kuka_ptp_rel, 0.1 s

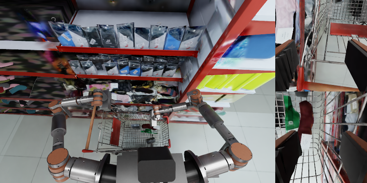R joints -20 89 -21 -73 62 59 11, 375 -95 297, 21 9 -97, 98 -7 20, 40. L joints -148 -55 159 -118 -62 95 3, 439 265 570, 10 -9 -99, -99 0 -10, 49. Camera 25 55 1538, 48 -2 -88, -4 -100 0

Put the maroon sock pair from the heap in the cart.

R: PTP_REL {A1 0.06, A2 -0.04, A3 0.15, A4 0.89, A5 0.51, A6 -0.22, A7 -1.11}
R: GRIP(40.5)
L: GRIP(49.8)
